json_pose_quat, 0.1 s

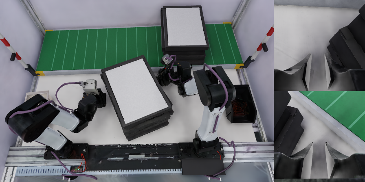R 388 -128 32, 59 71 -37, 73 -68 -13, 25. L 282 163 36, 91 -15 -38, -8 -98 19, 26. Camera -177 -51 953, 46 3 -89, 0 -100 -4
{"right": {"position": [0.388, -0.128, 0.032], "rotation": [0.273, -0.774, -0.296, -0.489], "gripper": 0.025}, "left": {"position": [0.282, 0.163, 0.036], "rotation": [0.101, 0.831, 0.016, 0.547], "gripper": 0.026}}

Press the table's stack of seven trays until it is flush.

{"right": {"position": [0.394, -0.119, 0.030], "rotation": [0.281, -0.769, -0.297, -0.492]}, "left": {"position": [0.277, 0.176, 0.030], "rotation": [0.077, 0.837, 0.014, 0.541], "gripper": 0.025}}
